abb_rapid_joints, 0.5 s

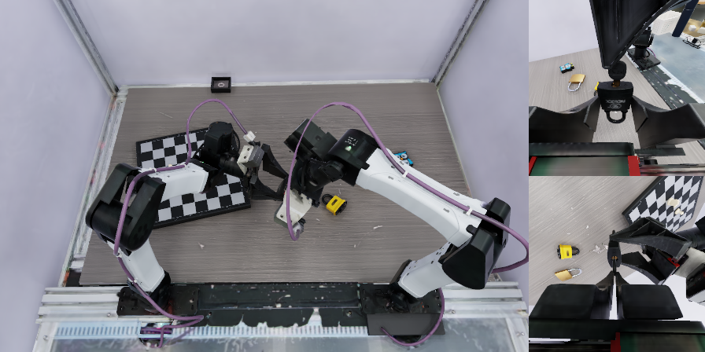R joints 50 85 84 -66 -7 -106, 234 -44 224, 15 38 -91, 34 84 41, 5. L joints -29 100 51 28 81 25, 245 -14 167, -34 -94 -6, -94 34 -4, 53. Camera -172 12 953, 49 2 -87, 0 -100 -3
T_ROB_R: MoveAbsJ [49.8,84.8,83.6,-65.6,-7.1,-106.0], vmax, fine, tool0;
T_ROB_R: g_MoveTo 5.1;
T_ROB_L: MoveAbsJ [-28.8,100.2,50.5,27.8,80.6,24.5], vmax, fine, tool0;
T_ROB_L: g_MoveTo 53.5;

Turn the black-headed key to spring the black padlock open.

T_ROB_R: MoveAbsJ [49.8,85.4,81.8,-63.8,-7.8,-106.2], vmax, fine, tool0;
T_ROB_R: g_MoveTo 0.0;
T_ROB_L: MoveAbsJ [-29.0,99.4,51.1,27.3,80.5,25.0], vmax, fine, tool0;
T_ROB_L: g_MoveTo 13.0;
